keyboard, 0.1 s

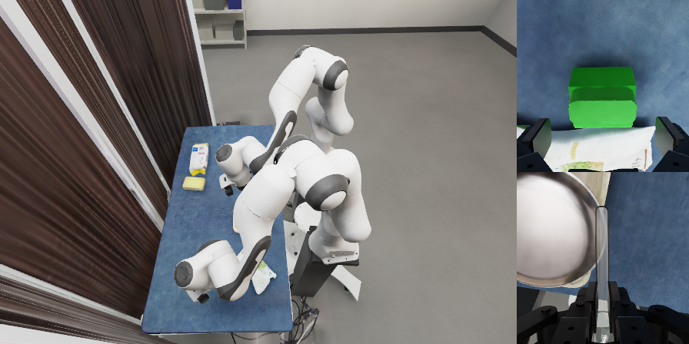R -29 956 619, 29 95 7, -24 0 97, 8. L -131 1031 283, 26 94 24, -67 0 74, 78. Camera 1116, 0 78 62, 100 1 0

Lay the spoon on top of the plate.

R> a3 f3 s17 x8
